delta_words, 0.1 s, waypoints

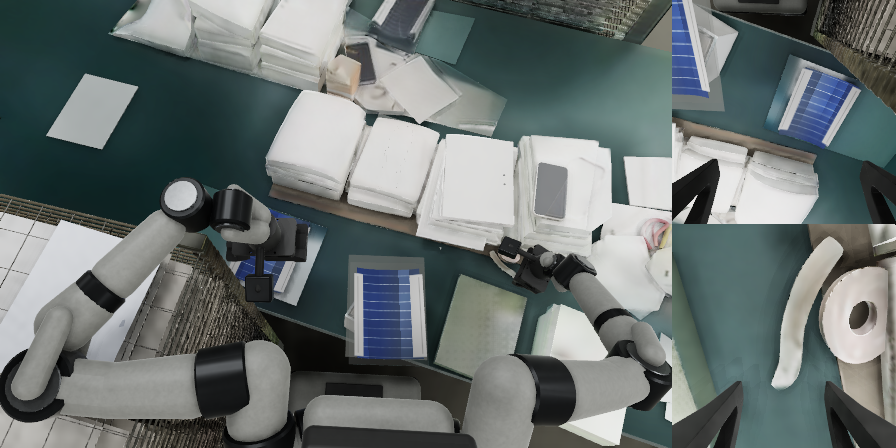R 465 1182 353, -17 98 11, 52 0 85, 51. L -117 823 286, 5 100 1, -100 4 3, 89. Camera 1212, 0 92 39, 100 0 0

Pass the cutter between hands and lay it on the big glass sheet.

R down 9 away 2 tipaway 0 open 1
